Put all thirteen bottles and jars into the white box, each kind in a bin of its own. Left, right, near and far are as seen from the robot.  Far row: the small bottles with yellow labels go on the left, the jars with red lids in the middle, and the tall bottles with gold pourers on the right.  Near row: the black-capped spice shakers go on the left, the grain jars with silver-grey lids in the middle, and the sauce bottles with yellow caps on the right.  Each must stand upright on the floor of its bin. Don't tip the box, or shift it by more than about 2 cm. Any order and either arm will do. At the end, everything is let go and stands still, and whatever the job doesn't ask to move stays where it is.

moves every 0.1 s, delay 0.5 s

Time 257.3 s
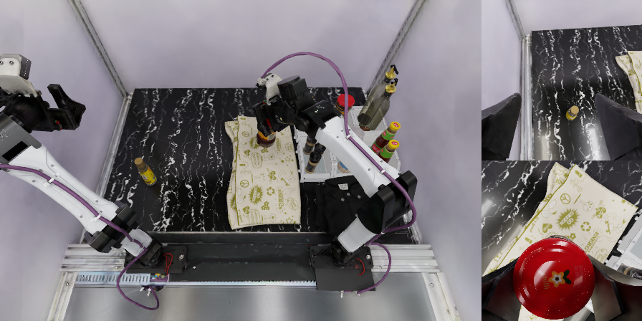C559 R521669389454564562580499560066 L396617362510529595600499490087

R537509518494505498490
R531511516494504498490
R532515519494504498490
R532522519492504498490
R536525522490505499490
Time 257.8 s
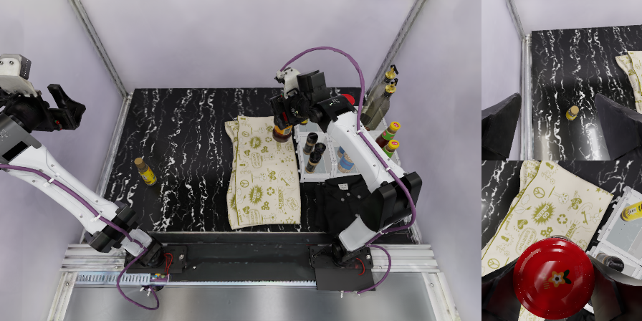C559 R536669396461566564585499553066 L396617362510529595600499490087

R531527521490504499490
R532530523490504499490
R532532523489504499490
R535531525489504500490
R530531523490504500490
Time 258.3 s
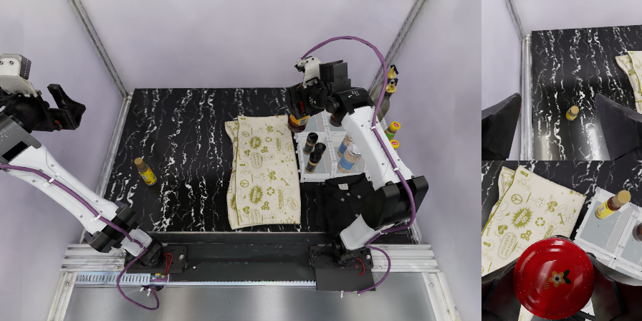C559 R550663401467563570590498544066 L396617362510529595600499490087

R532533522491504500490
R533535521490505500490
R536535525490505501490
R532535524491504501490
R533541523491505501490
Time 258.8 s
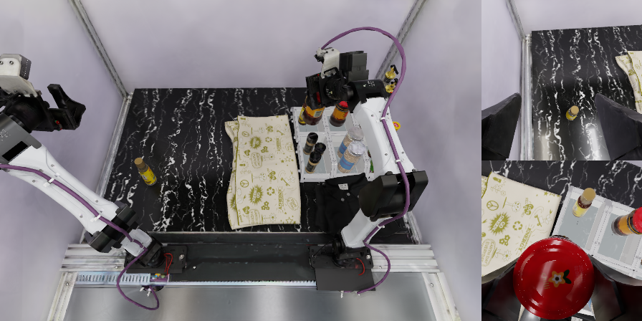C559 R565662410474563573594498535066 L396617362510529595600499490087

R532547521491505501490
R534549524491506502490
R530547524492505502490
R529548524493505502490
R525545521494505502490
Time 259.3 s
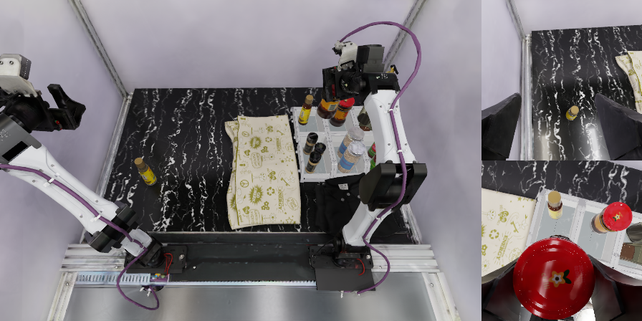C559 R578663415481564574596497526066 L396617362510529595600499490087

R522541520496504502490
R520542518495504502490
R518545516494504502490
R516549514492503502490
R513551512491503502490
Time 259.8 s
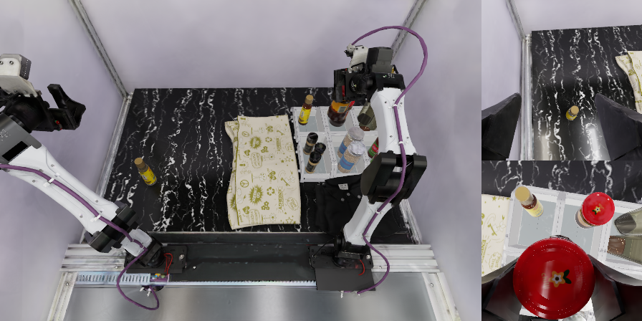C559 R589670420487567574598498518066 L396617362510529595600499490087

R513552510490503503490
R513551509490503503490
R514551508490503503490
R514551508490504503490
R512549508491503503490
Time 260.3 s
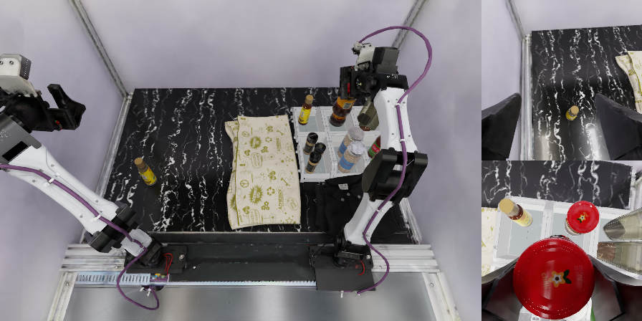C559 R594670424490563577599497515066 L396617362510529595600499490087

R509548507491502503490
R507547506491502503490
R506547505490502503490
R505548504490502503490
R505548504490502503490
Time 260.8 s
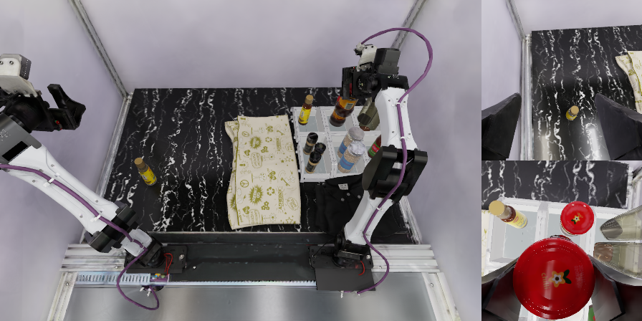C559 R596672425492563577599497513066 L396617362510529595600499490087

R505545503490502503490
R504534501492501502490
R502515500496501501490
R500498498
R499489499
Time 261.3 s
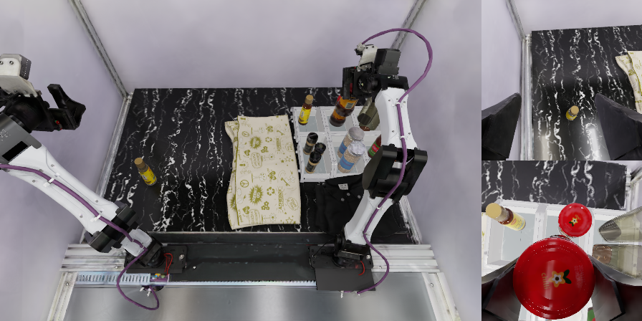C559 R597675426492564576599498512066 L396617362510529595600499490087

R499489499
R498490499
R499492501
R500495502
R501497504
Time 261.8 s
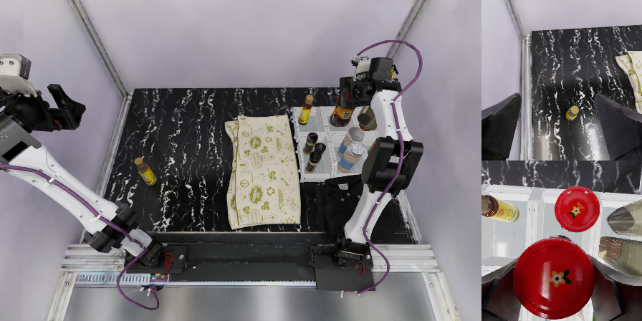C559 R598687427492571570599501511066 L396617362510529595600499490087

R501499506
R501500505
R501500504
R501501503
R501502502
R501502502
R501505502
R501508502
R501511502
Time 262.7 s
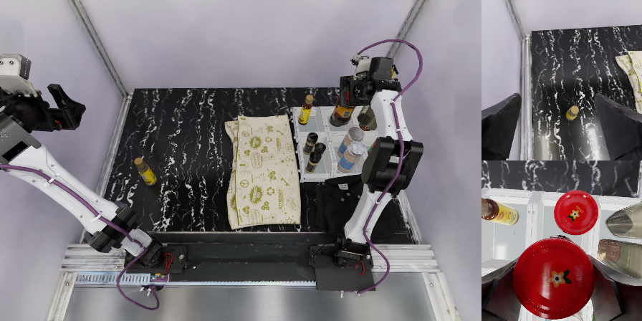C559 R599686428492569572599501511066 L396617362510529595600499490087

R500515500
R500517499
R500517498
R500515499
R499513499
R499513499
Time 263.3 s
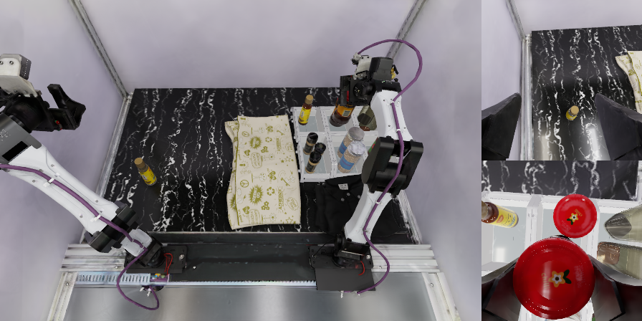C559 R599686429492568573599500511066 L396617362510529595600499490087

R499513499
R498512498
R498511498
R498510498
R497509497
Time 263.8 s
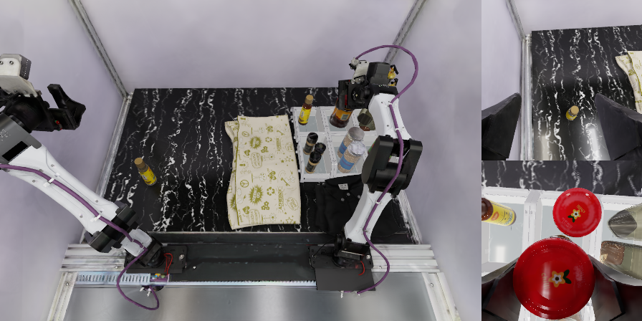C559 R599692428492569572599501511066 L396617362510529595600499490087

R497507497
R497504497
R497503497
R496503498
R496504497
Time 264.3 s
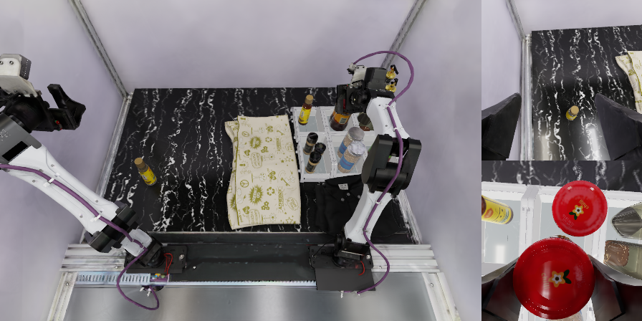C559 R599697428492570571599501511066 L396617362510529595600499490087

R496505496
R495505496
R495501497
R496500498
R496500499
